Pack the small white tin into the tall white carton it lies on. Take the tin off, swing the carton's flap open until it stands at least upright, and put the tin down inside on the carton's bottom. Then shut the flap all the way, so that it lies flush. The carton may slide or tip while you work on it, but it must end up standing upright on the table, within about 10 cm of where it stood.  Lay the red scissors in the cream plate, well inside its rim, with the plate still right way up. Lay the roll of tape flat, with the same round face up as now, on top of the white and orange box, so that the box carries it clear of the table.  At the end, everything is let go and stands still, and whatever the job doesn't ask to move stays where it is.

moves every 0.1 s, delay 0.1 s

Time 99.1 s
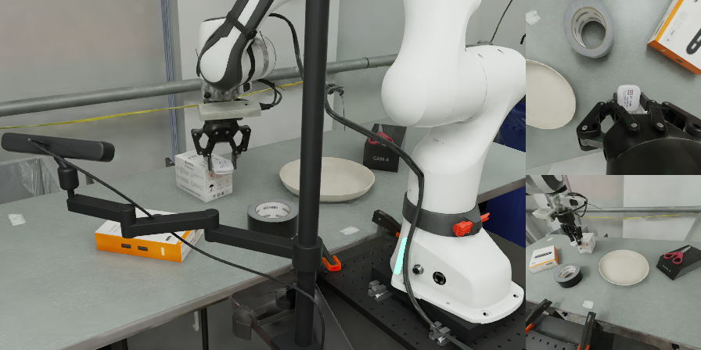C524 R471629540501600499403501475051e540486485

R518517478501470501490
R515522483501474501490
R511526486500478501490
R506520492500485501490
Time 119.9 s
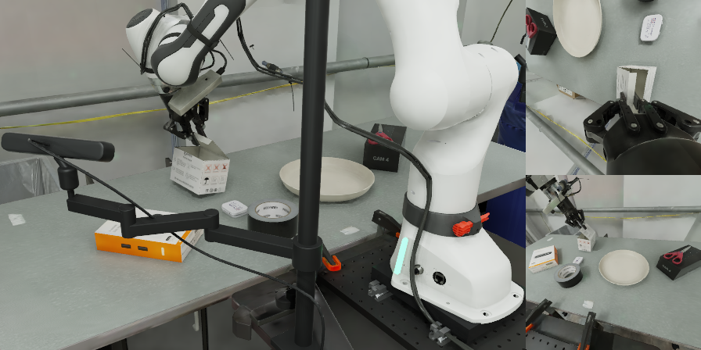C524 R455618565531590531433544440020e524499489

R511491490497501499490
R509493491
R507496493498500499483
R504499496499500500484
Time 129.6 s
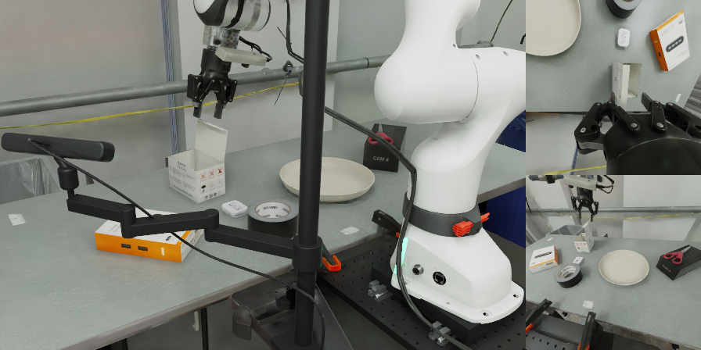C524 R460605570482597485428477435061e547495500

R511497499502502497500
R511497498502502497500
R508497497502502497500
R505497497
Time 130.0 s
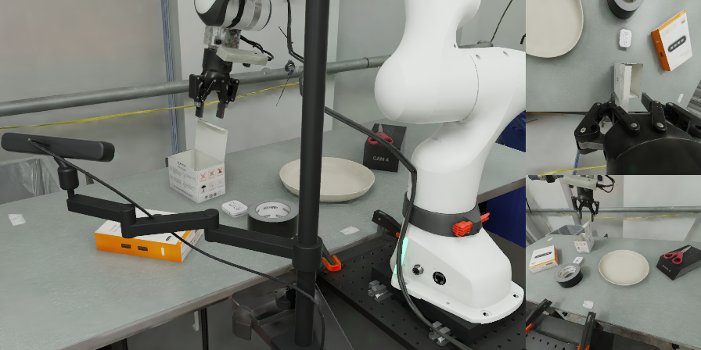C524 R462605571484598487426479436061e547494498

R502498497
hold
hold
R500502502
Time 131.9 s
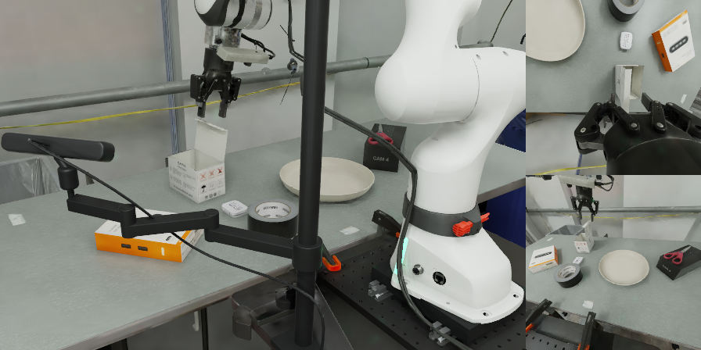C524 R463605570486598488425481436061e547493497

hold
R499508499
R498515498
R496523497
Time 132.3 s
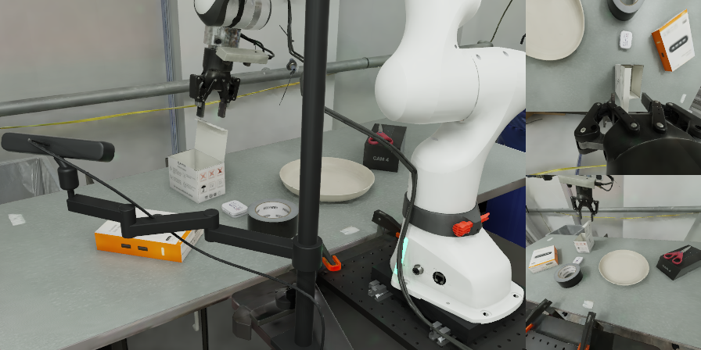C524 R462605570485598488425481436061e547493498

R494529497
R495522497
R497514498
R499505499
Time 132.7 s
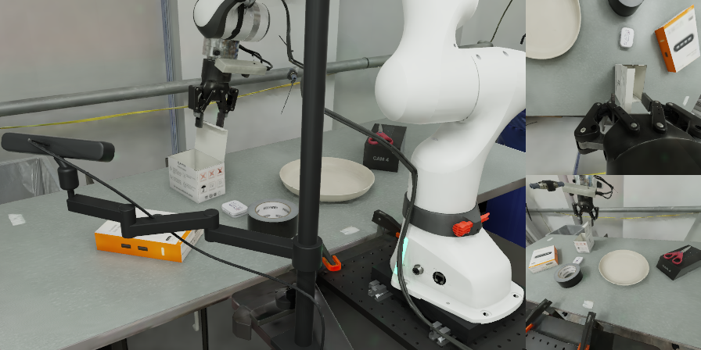C524 R461612569485598487426480436061e546496500

hold
R500498500500500500460
R501498500500500500460
R501499500500500499460
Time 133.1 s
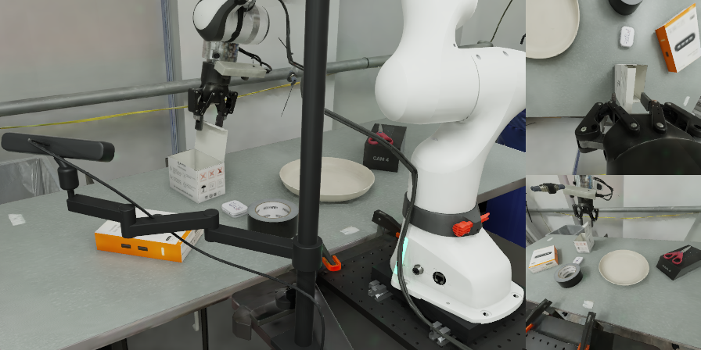C524 R460613569485598487426480436048e545497501

R501499499500500499460
R501499499500500499462
R502499499500500499472
R503499499500501500482
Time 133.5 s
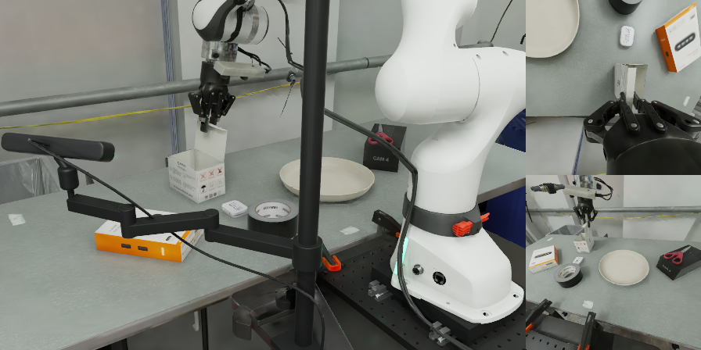C524 R460613569485598487426480435017e545497501

R502499499500501500484
R502499499500501500484
R502499499500501500484
R501499498
R501499498
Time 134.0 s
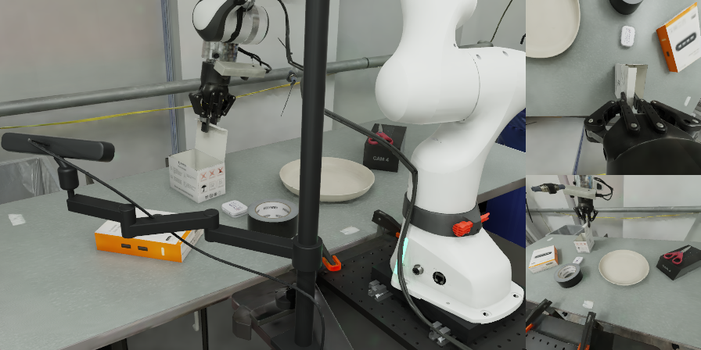C524 R461613570485598487426480436017e545497500

R500499498
R500499497
R502503499494500506490
R503507500489500512490
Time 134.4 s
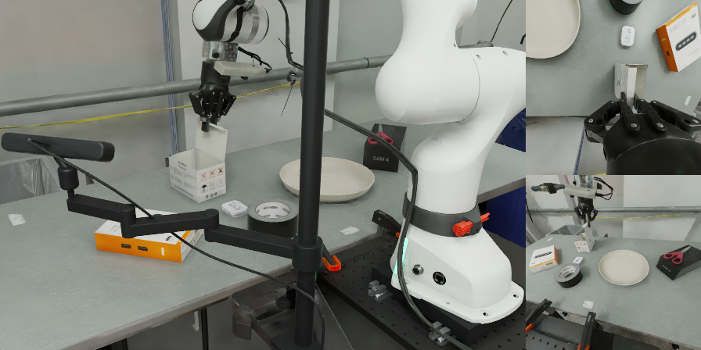C524 R460613569484598487425479437017e546497501

R506510503484499518490
R506512505482498521490
R503509505486498517490
R499507503490497511490
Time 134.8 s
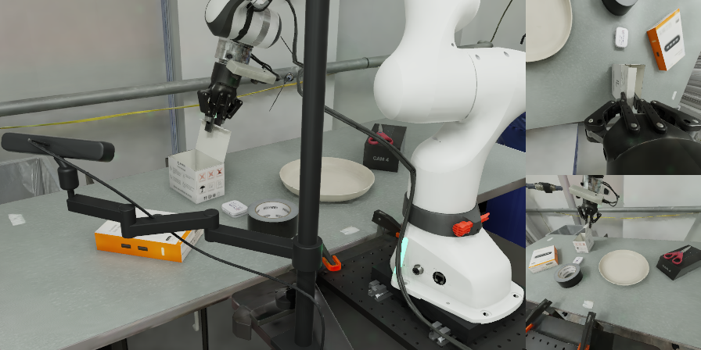C524 R463614570471593477428463441017e550498503

R495506500494496507490
R492504498496496505490
R492504497496496504532
R494504499496497504532
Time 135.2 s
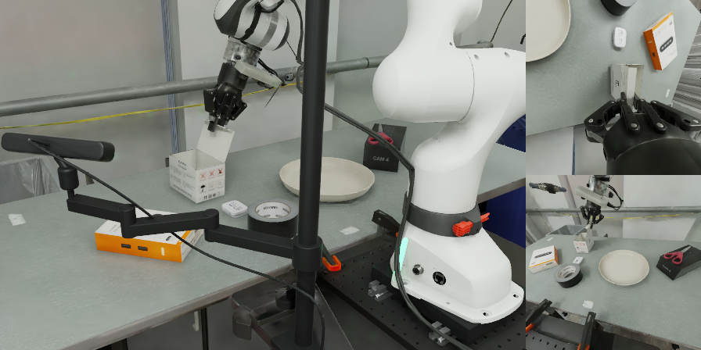C524 R464614571467590473430457443017e553500506

R495504500497497503531
R495503502497497504522
R495502503498497504513
R495501504498498503500
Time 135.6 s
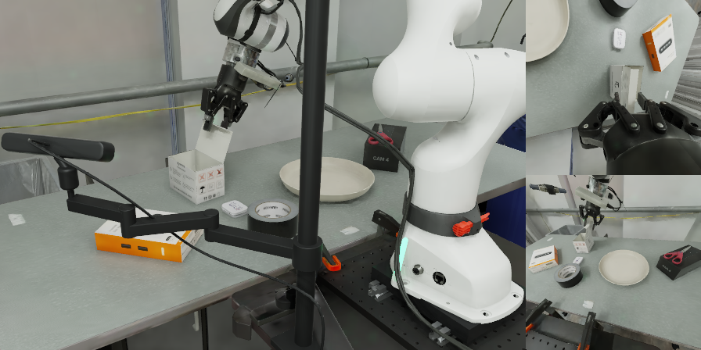C524 R463615570467590471432456442049e553501507

R496500504498499503500
R497500503
hold
hold
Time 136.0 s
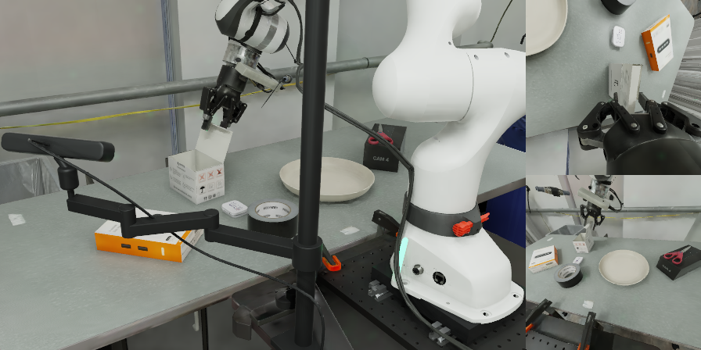C524 R463615571464588469433453442049e554503509

hold
R501499498
R502499498
R505491502502500497500
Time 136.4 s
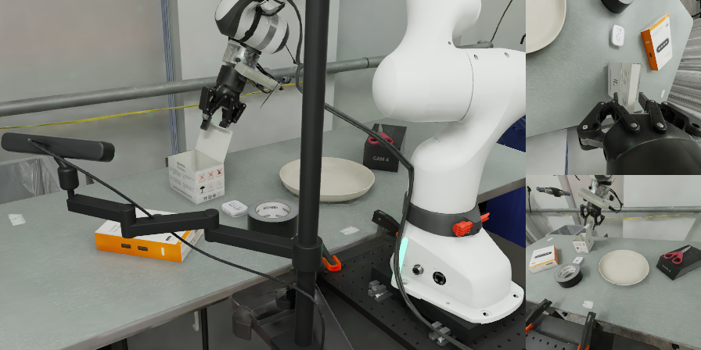C524 R462615571464588469434452442049e554503509

R509482504503500496500
R513471508504500494500
R517463510506501493500
R517471508505501493500
R515482505504501493500
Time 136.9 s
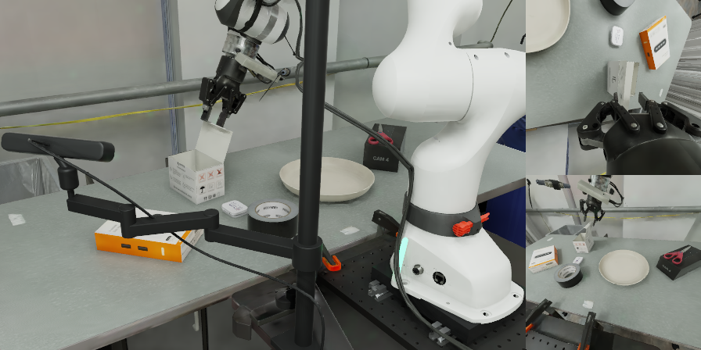C524 R463608573465589470434454441049e554501507

R513494502503501494500
R511501501502501495500
R510504501502502495500
R510504500502502495500
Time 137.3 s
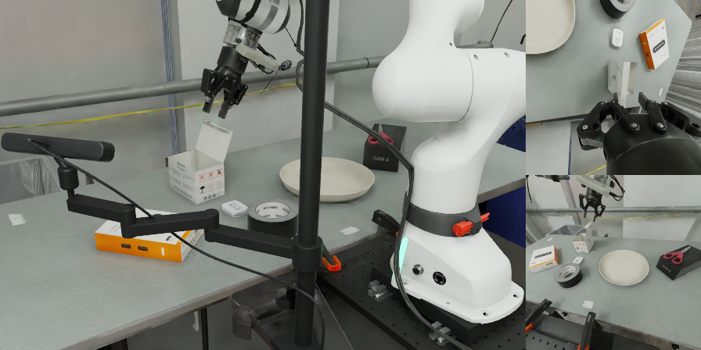C524 R464604574467590472433456440049e554498505

R508503499502501496500
R505501498501501497500
R502499498
R501498499
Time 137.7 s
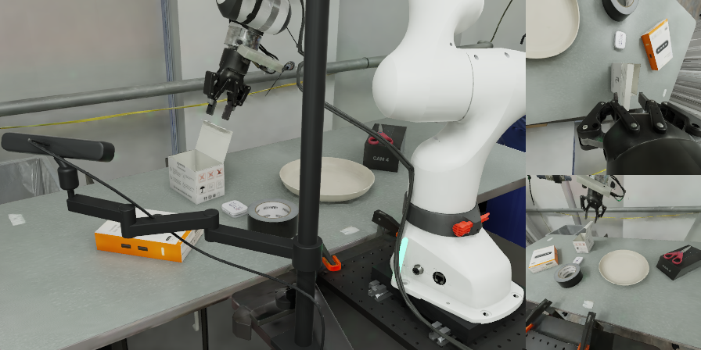C524 R466605574469591473431459441049e554498505

hold
hold
hold
R499502501
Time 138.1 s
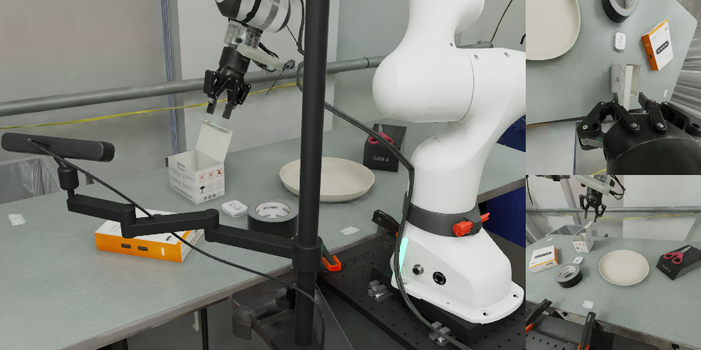C524 R466605574470592473430460440049e554497504

R498502501
R498501501
R498501502
R498501502
R498501502
R498501501
R498501501
R498501501
R498501500
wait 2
R503495492501500499500
R507488485503500497500
R514487472505501495508
R522487460506501493508
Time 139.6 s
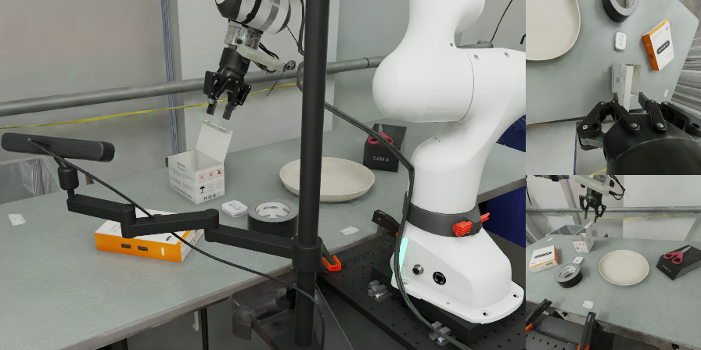C524 R467605573470592474430461440050e554496502

R527488454507502492506
R530494450507502491505
R532499449507503491505
R532503448507503491500
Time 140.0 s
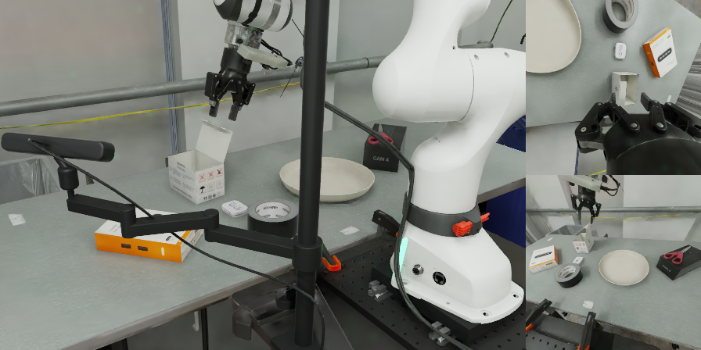C524 R472604561477595480427470438062e554487492

R529510449507503491506
R526514450508503491506
R523517452508503491500
R518524458508503490500
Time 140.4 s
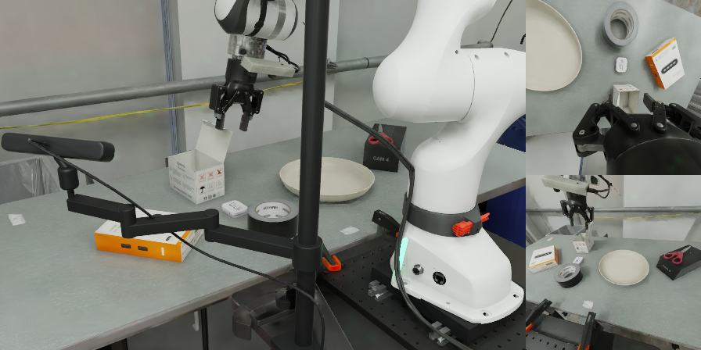C524 R476609549483597485424477438068e553481483

R513529464508502490500
R508533470508502491500
R504537477508502491500
R500541483508503492500
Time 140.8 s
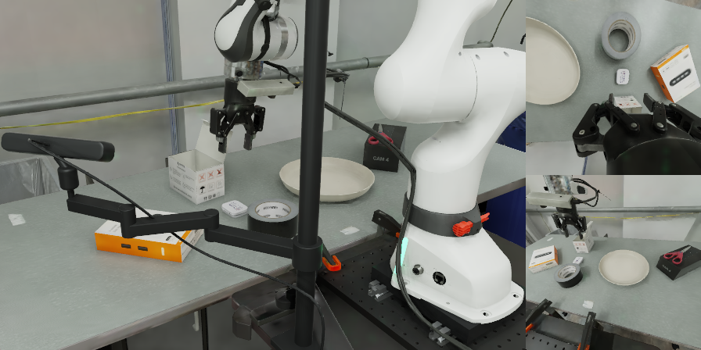C524 R479618538492599493422489438068e551480479

R496542488507503493500
R496534493504502495500
R497530495502501497500
R499525499
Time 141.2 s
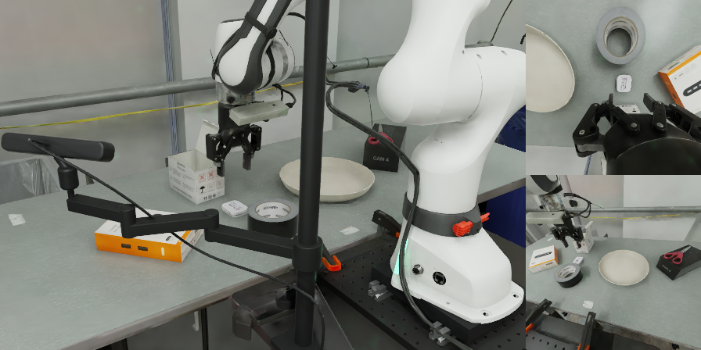C524 R478630532499600499421499439068e546483483

R499522501
R499520501
R498517501
R498514501
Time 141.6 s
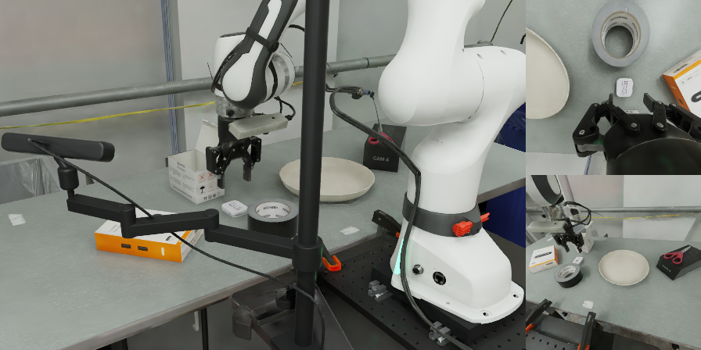C524 R478636531499600500421499439068e544486486

R498512501
R498511502
R498511502
R497511502
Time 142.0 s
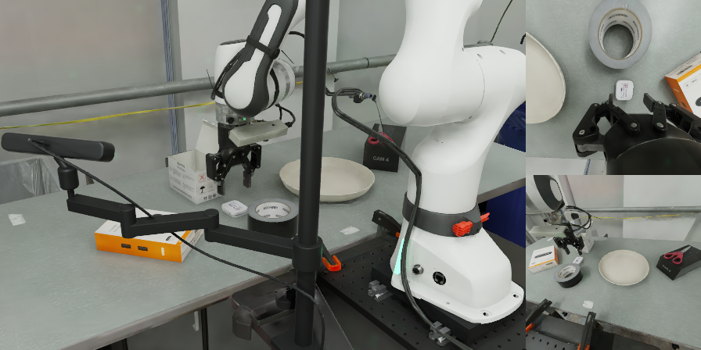C524 R478639531499600500421499439068e542487488

R497508503
R497505504
R498503505
R498501506
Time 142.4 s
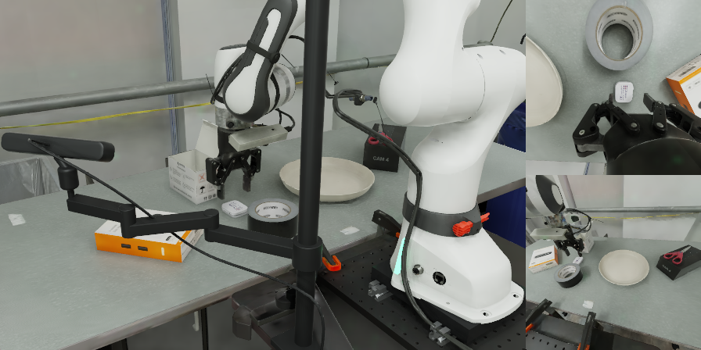C524 R478641530499600500420499439068e541488489

R498501504
R499501502
hold
hold
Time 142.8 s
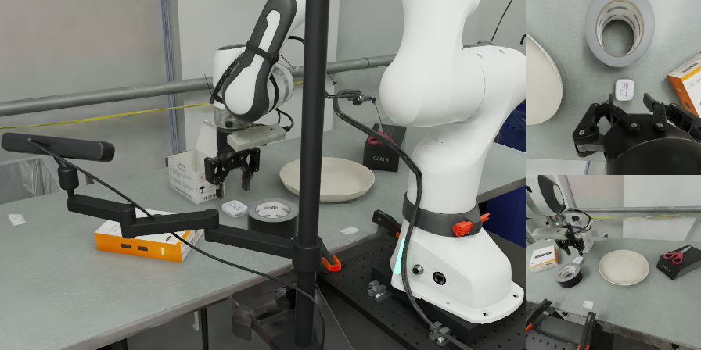C524 R477641531499600501420500440068e541489489

hold
hold
hold
hold
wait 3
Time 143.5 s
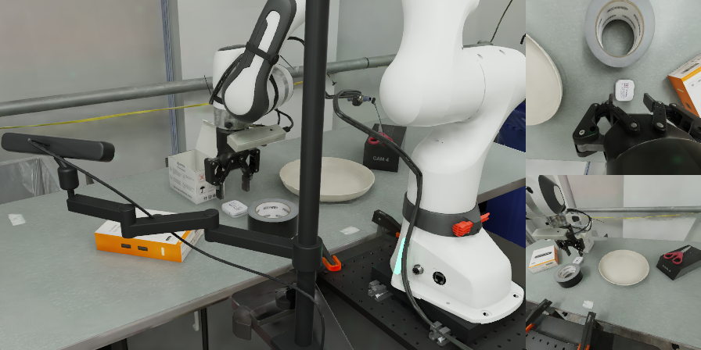C524 R477642531499600500420500440068e541489489

hold
R502506500
R503513499500499499500
R503523499
R502531498
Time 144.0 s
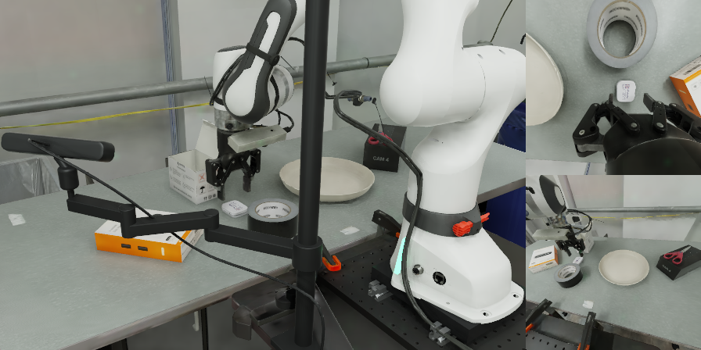C524 R479643531501600500421501439068e540490490

R498531499500500501505
R495527500
R494518502
R494510502
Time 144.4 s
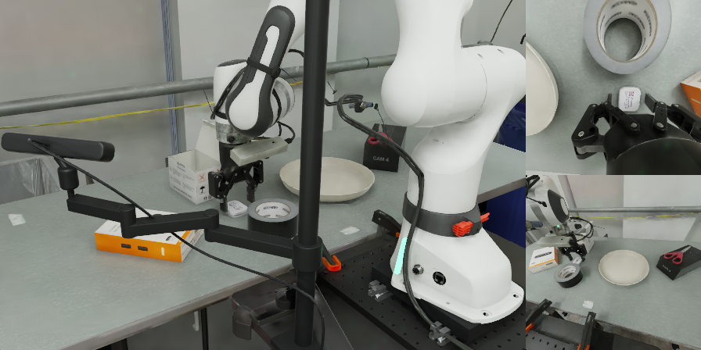C524 R480650530503600500421502439073e537493493

R494505503
R495502502
R495502501501500502460
R495502501501500502460
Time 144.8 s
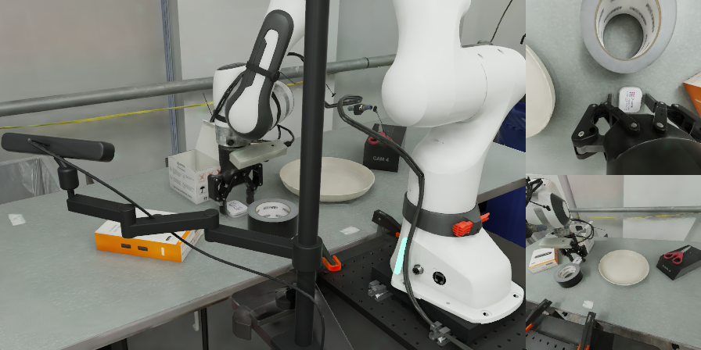C524 R480652531503600500421502439072e536495494

R496503500501500502460
R498502500500500502460
R500502500500500501460
R501502499500500500460
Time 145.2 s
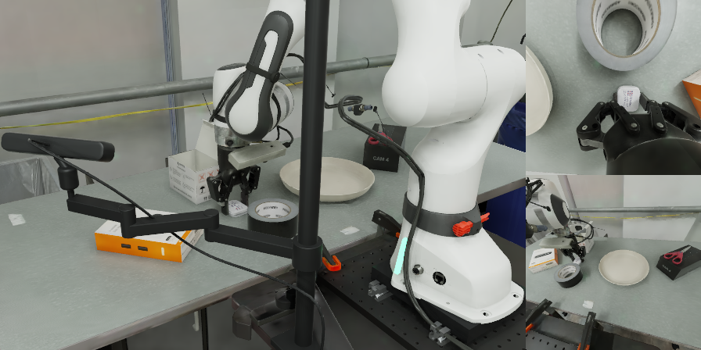C524 R478652531501600501421501439051e536495494

R501502499500500500460
R501502499
R501502499
R501502499
R501502499
R501490499500502500490
R501479499500505500490
R499464501500513500490
R498451502499520500490
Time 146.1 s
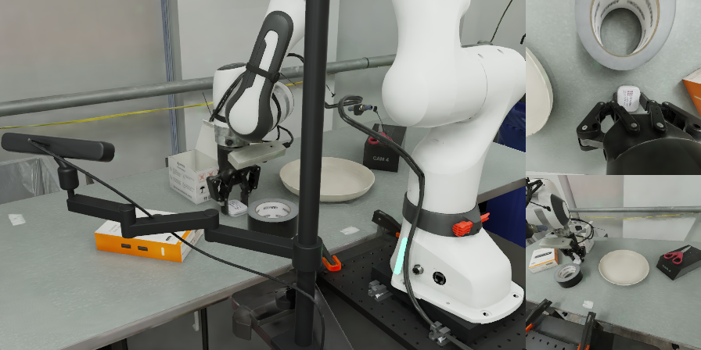C524 R478651532501600501419501441051e536494493

R498441502499525499490
R499436502499527498490
R498437503499527498490
R495440504498528498490
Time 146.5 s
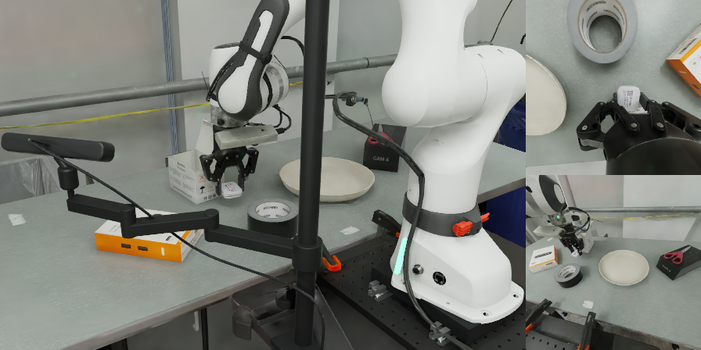C524 R475639535500600502408500462051e539489487

R490445508498528499490
R485450512498528499490
R479459516497528499490
R475466520497528499490
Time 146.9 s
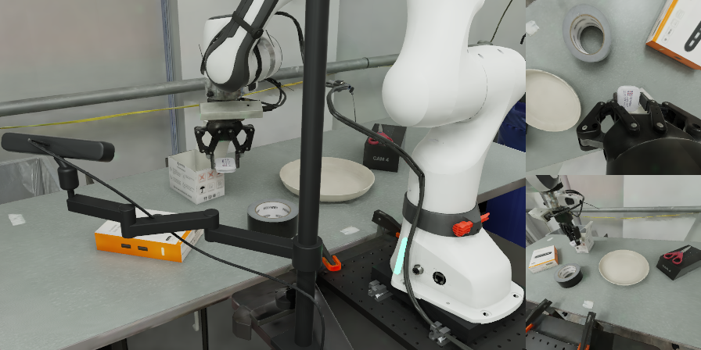C524 R472625540500600503401500489051e541484482

R471477524497528499490
R468486527496528499490
R467498527496527499490
R469505524495525499490
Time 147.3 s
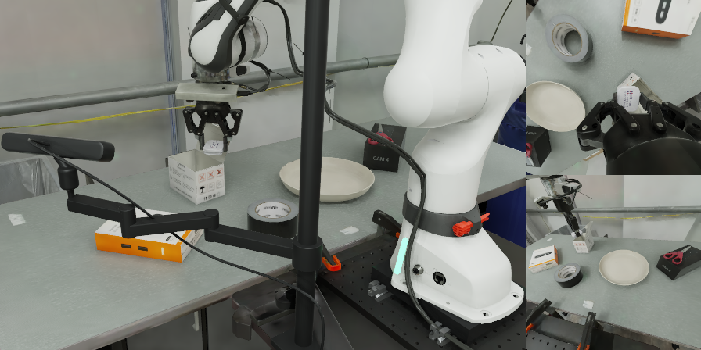C524 R464618549500600504402499517051e539486482

R473508520495521499490
R477509515496515499490
R481507511496511500490
R485504507496508500490
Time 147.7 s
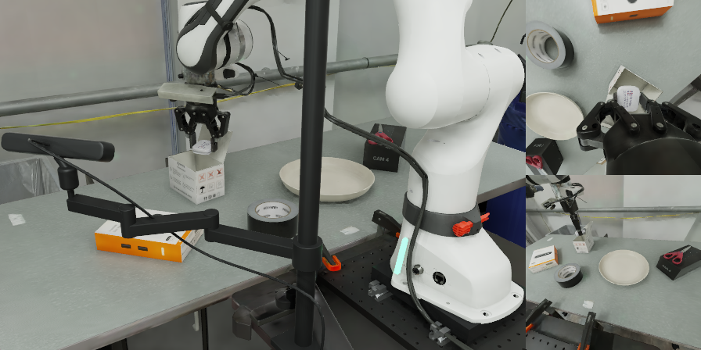C524 R457622557500600503407499538051e533492488

R488501504496506499490
R489499502496505499490
R490498501496504499490
R490498500496504499490
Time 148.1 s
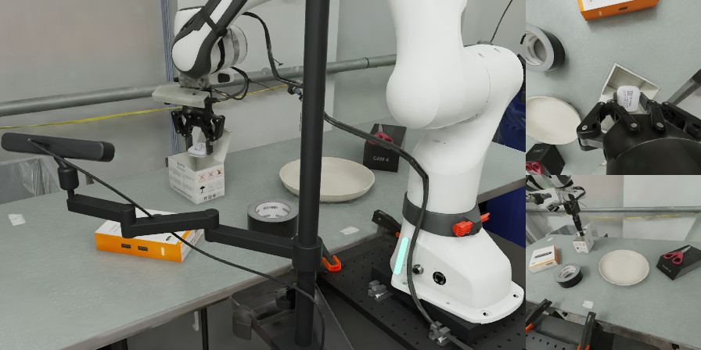C524 R454624560501600503409499542051e530496491

R491498500496504499490
R493498499496503499490
R494496497496502500490
R496495496496502500490
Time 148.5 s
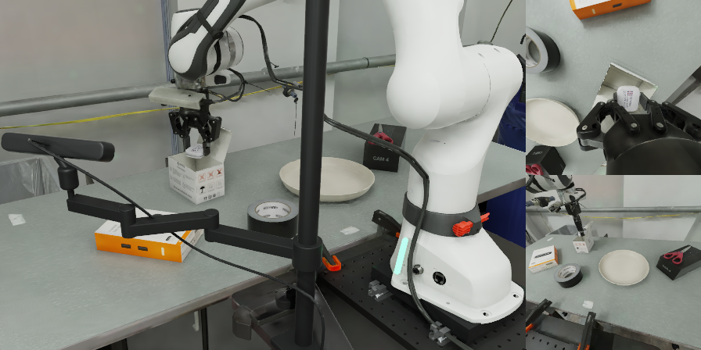C524 R453626562501600503410499544051e529498492

R497493494496501500490
R497492494496501500490
R497492493496501499490
R498492493496501499490
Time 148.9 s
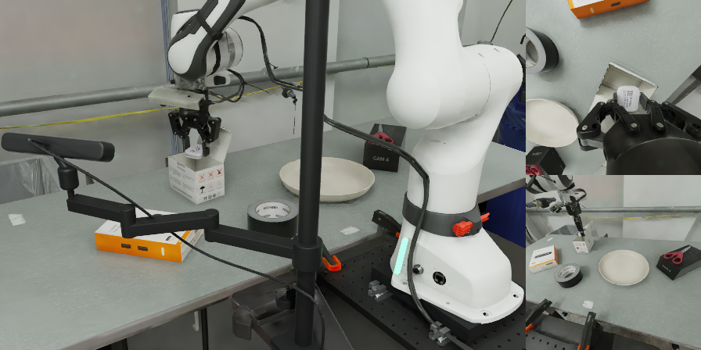C524 R453626562501600502411500545051e529498492

R498493494497500500490
R499495496
R501497497
R502498498
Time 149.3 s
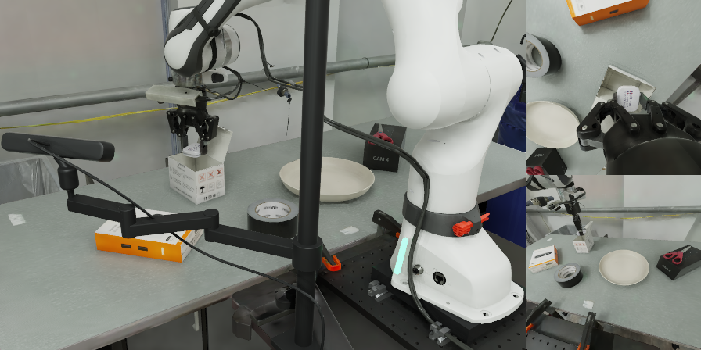C524 R452625561501600500411501546051e528498492

R502498499
R502498499
R502498500
R502498500
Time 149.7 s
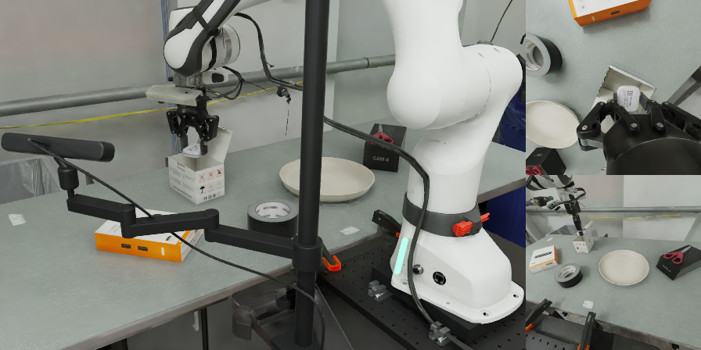C524 R452625561501600500411501545051e529498492

R502498499
R502499499
R502500499
R502501499
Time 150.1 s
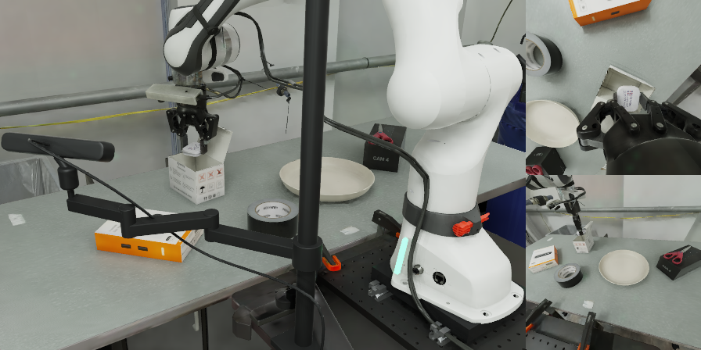C524 R452624561501600500411501545051e529498492

R502501499
R502501499
hold
hold
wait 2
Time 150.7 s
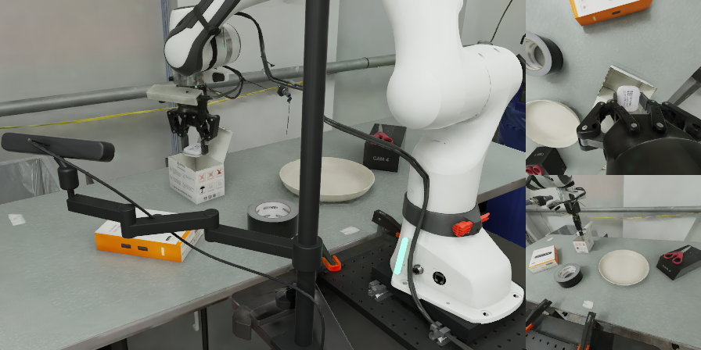C524 R452624560501600500411501545051e529498492

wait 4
R496509502500501500490
R493518504
R493527504
R492535505
R492539506
R492538508
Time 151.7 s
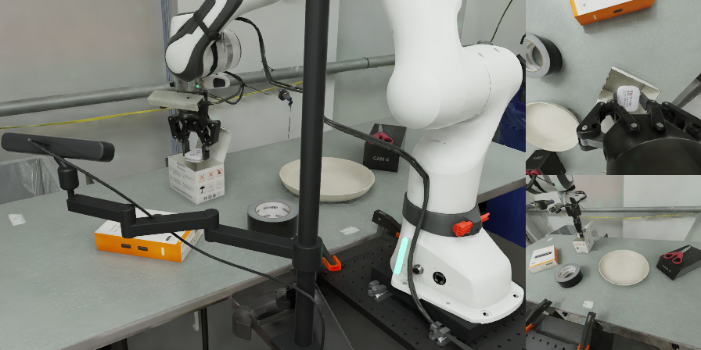C524 R453629559501600498411502545051e528499493

R492530509
R493525509
R492521509
R492517509
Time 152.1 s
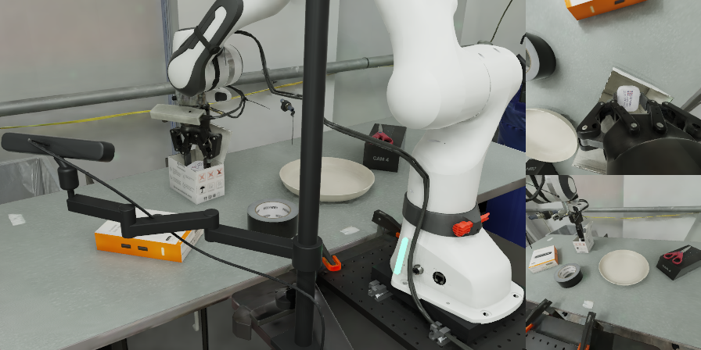C524 R453637559501600498411502545051e526503495

R492517509
R492517509
R492518509
R491516509
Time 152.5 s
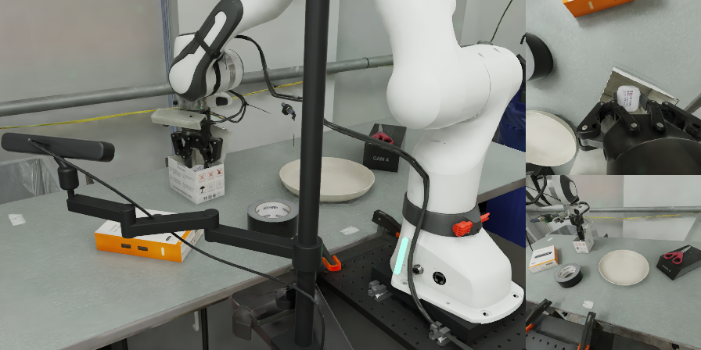C524 R454639559501600498411502545051e526504496

R492516508
R493516507
R493515507
R493513507
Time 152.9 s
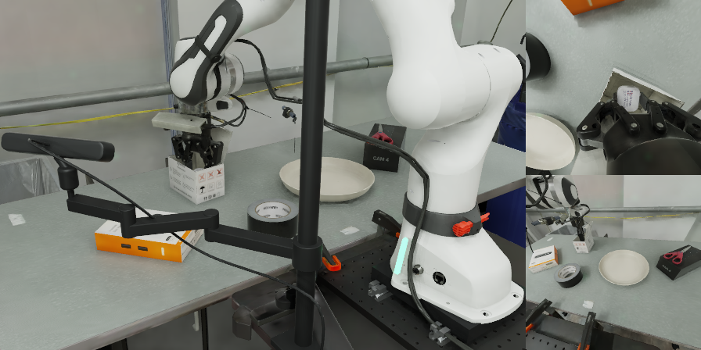C524 R454642559501600497411502546051e525505497

R493511507
R493511507
R493511507
R493511507502501500514
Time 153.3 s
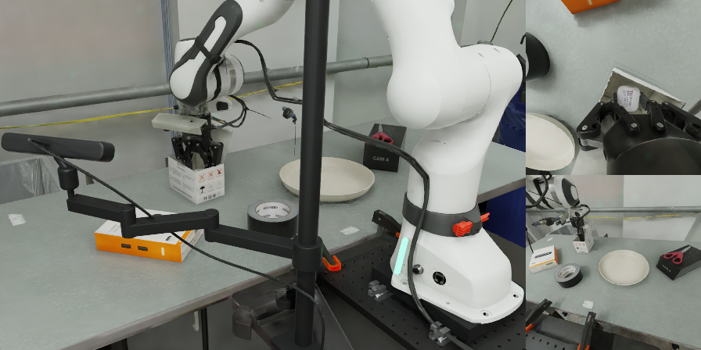C524 R454642559501600498411502545051e525506497

R494511506502501500506
R495511505502501500506
R497508504
R498506502
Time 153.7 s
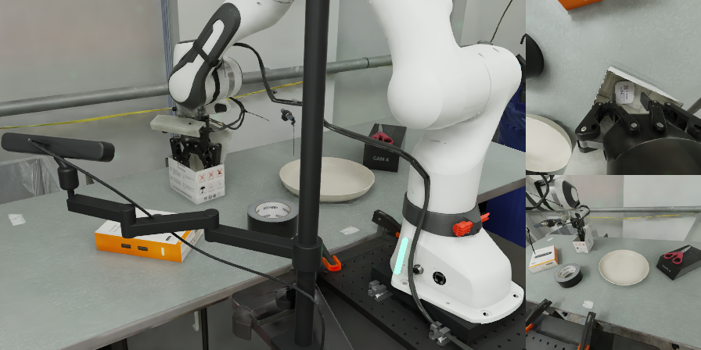C524 R452644560500600499411501545057e524507497

R499502502
R499499502
R500498502
R500498502
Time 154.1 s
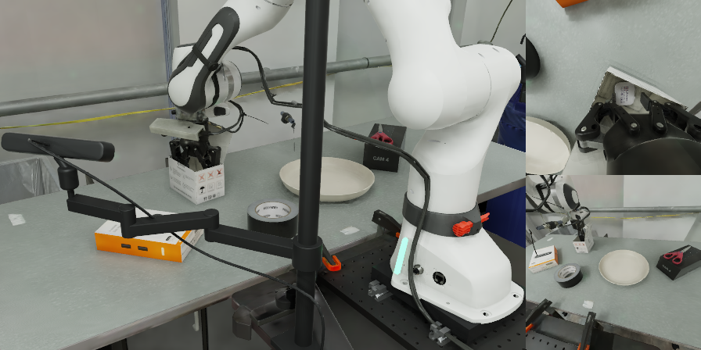C524 R452645560501600500411501546057e523508497

R500498501
hold
hold
hold
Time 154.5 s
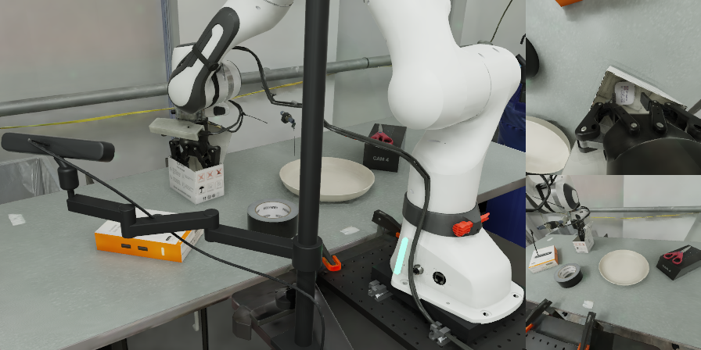C524 R452645561501600500411501546057e523508497

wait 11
R501497499499500500490
R502495499499500500490
R502487498500500500492
R503480497
